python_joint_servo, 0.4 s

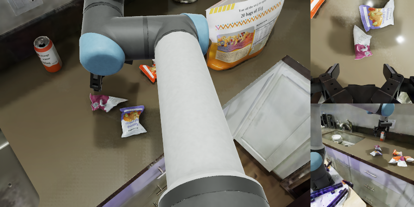R joints -205 -77 94 -108 -78 100, 601 -80 162, 11 17 -98, -81 58 1, 85. Camera 137 1 746, 46 -24 -85, -48 -88 -1
arm.servo_j([-3.582, -1.350, 1.637, -1.891, -1.367, 1.752])
arm.gripper.move(0.085)

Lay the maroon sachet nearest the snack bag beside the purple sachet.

arm.servo_j([-3.582, -1.354, 1.635, -1.889, -1.367, 1.752])
